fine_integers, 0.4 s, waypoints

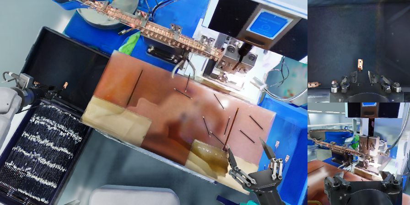R 420 -332 164, 93 25 -26, 26 -96 2, 88. L 667 368 -212, 46 -20 -86, -41 -91 -1, 28. Camera 348 -90 771, 27 1 -96, 5 -100 0
42021,-33157,16366,-23646,-3359,-18112,8780,66742,36818,-21212,28690,-6197,7833,2752

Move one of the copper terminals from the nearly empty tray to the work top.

42021,-33158,16366,-23646,-3359,-18112,8780,67236,36889,-21828,28730,-6187,7817,2754
